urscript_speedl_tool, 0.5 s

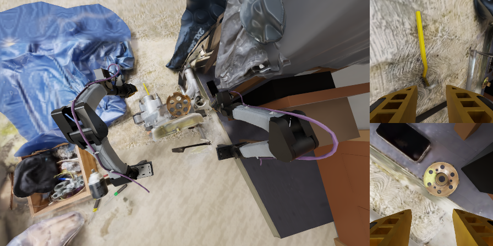R 303 694 198, 19 90 39, 88 2 -48, 45. L -283 711 288, 50 81 31, 75 -58 30, 30. Camera 855, 9 99 10, 100 -9 0

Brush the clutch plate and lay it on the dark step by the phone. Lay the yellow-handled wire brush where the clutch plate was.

speedl(in_tool([0.000, 0.001, 0.000, -0.01, 0.00, 0.00]), a=5) # right
rq_move(130) # right
speedl(in_tool([0.000, 0.001, -0.001, 0.00, 0.00, 0.00]), a=5) # left
rq_move(172) # left
